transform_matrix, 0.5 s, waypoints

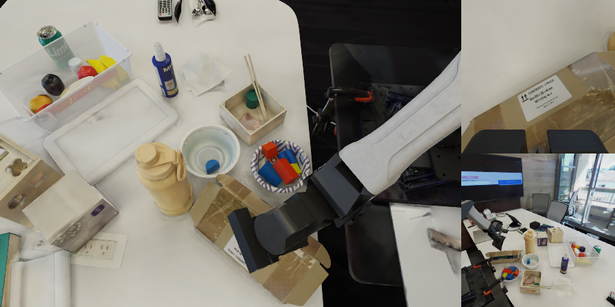R 339 222 114, 39 18 -90, 43 -90 1, 0. Camera 424 341 723, 3 -45 -89, -100 -7 0
matrix: 0.813 0.428 0.394 0.339 0.388 -0.904 0.181 0.222 0.433 0.006 -0.901 0.114; gripper: 0.000

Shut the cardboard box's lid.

matrix: 0.866 0.297 0.401 0.329 0.272 -0.955 0.120 0.205 0.419 0.005 -0.908 0.081
